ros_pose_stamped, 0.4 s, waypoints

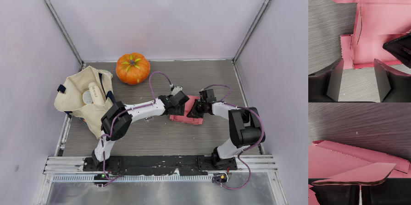R 286 -188 17, 37 41 -84, -22 -84 -50, 0. L 287 -103 72, 52 -26 -81, -21 -96 17, 56. Camera -168 12 962, 50 1 -87, -1 -100 -2
right_pose: {position: {x: 0.2862, y: -0.1877, z: 0.0168}, orientation: {x: -0.946, y: 0.155, z: -0.154, w: 0.240}}
right_gripper: {position: 0.0000}
left_pose: {position: {x: 0.2867, y: -0.1030, z: 0.0717}, orientation: {x: 0.949, y: -0.077, z: 0.286, w: 0.111}}
left_gripper: {position: 0.0563}

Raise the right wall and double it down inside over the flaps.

right_pose: {position: {x: 0.2786, y: -0.1943, z: 0.0080}, orientation: {x: -0.952, y: 0.161, z: -0.137, w: 0.219}}
left_pose: {position: {x: 0.2902, y: -0.0861, z: 0.0692}, orientation: {x: 0.916, y: -0.130, z: 0.368, w: -0.089}}
left_gripper: {position: 0.0562}
